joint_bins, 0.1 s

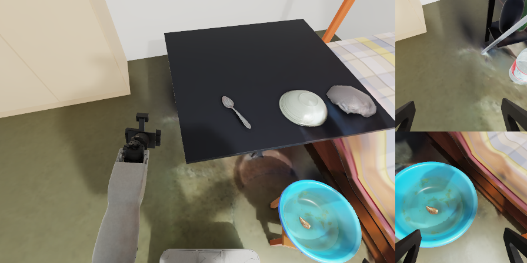R joints 59 9 -32 122 -14 -15 3, 118 -502 687, 65 -46 -61, -47 -87 16, 89. L joints -5 8 0 -98 0 41 1, 605 280 708, 80 5 -60, -3 -99 -12, 89. Torso joints -364. Base. Camera 159 62 1412, 54 0 -84, 0 -100 0

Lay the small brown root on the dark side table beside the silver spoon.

128 128 128 128 128 128 128 252 128 128 128 128 128 128 128 253 124 128 128 128
